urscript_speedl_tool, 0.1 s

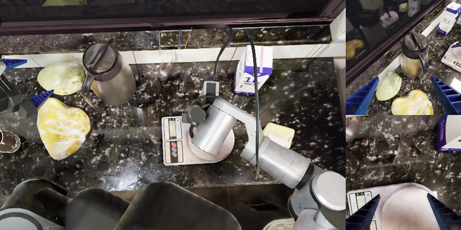R 107 992 234, 2 93 37, 100 1 -6, 92. L -333 755 277, 59 56 58, 69 3 -73, 103. Camera 1063, 0 97 23, 100 0 0

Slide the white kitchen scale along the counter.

speedl(in_tool([0.038, -0.107, 0.034, 0.04, 0.10, -0.14]), a=5) # right
rq_move(35) # right
speedl(in_tool([0.000, 0.000, 0.000, 0.00, 0.00, 0.00]), a=5) # left
rq_move(0) # left
